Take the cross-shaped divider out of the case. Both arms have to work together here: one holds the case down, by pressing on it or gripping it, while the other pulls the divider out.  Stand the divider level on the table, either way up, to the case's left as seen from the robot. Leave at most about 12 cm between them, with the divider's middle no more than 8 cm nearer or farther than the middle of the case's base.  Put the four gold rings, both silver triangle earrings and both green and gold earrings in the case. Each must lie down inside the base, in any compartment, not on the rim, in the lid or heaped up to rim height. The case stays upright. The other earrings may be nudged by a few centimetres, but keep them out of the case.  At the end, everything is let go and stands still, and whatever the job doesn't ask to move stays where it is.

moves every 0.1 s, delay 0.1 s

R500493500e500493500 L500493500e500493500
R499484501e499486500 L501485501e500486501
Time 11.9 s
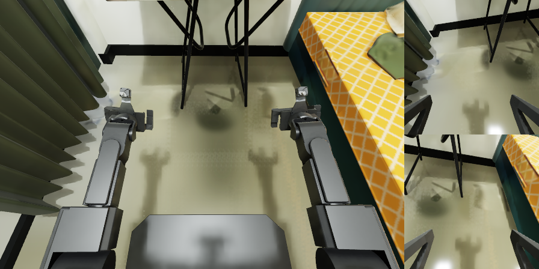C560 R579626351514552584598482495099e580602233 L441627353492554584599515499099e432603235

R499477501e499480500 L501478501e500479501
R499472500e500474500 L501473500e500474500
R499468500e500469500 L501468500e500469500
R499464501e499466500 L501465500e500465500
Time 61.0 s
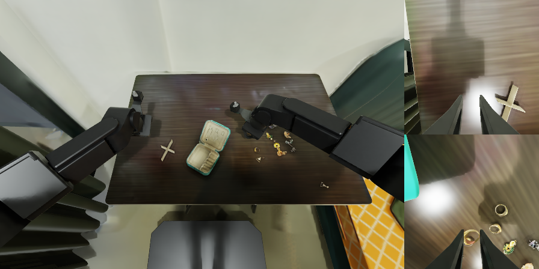C560 R547646335489599508558500582020e606572281 L452639337503593537600500492021e404578262

hold
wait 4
R493497493500499498500
R487496485499499496500
R477496474499498496500
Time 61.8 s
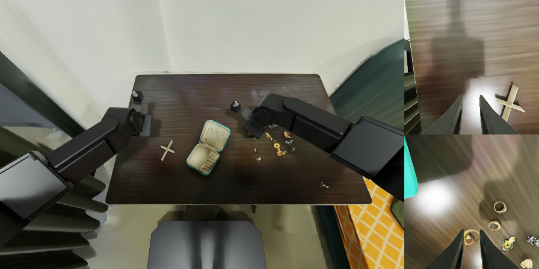C560 R546644335492599508560499580020e606573281 L452639337503593537600500492021e404578262

R473498467499497495500
R469502461498495496500
R464502461498495496500
R465500463498496495500e483508505
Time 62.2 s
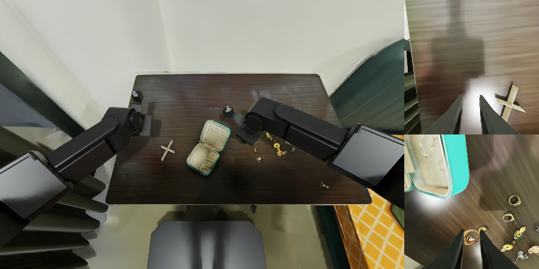C560 R540641325501600507560494580020e604575280 L452639337503593537600500492021e404578262

R465499462497495495500e481505509
R475500473498494496500
R470494488500496496500
R467493491500497492500
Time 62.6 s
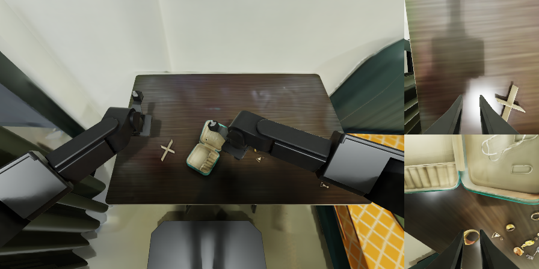C560 R532641315509600502558493581020e596576284 L452639337503593537600500492021e404578262

R455493488499495492500e455485539
R454494498499496491500e445465555
R465493513500494486500
R468496520500497486500
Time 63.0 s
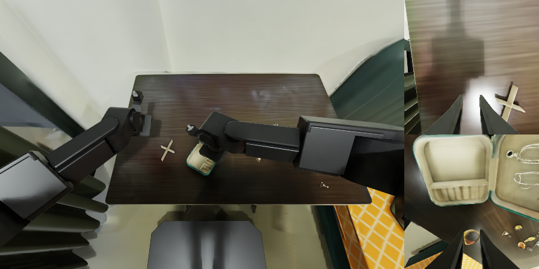C560 R515637313520598500554489584020e581569297 L452639337503593537600500492021e404578262

R479501511500498491500e454472526
R481506514501498493500e460480516
R482508516501499494500
R480509518501501495500
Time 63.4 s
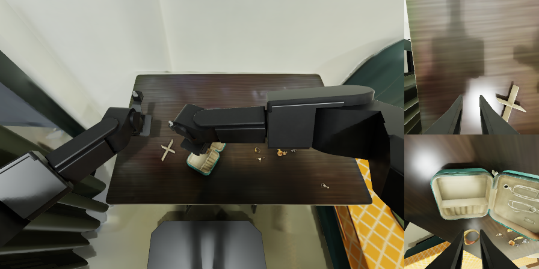C560 R506638318528596499551486585020e564561305 L452639337503593537600500492021e404578262

R486512509
R500516506e483490504
R509518502e488489505
R512513507503498495500
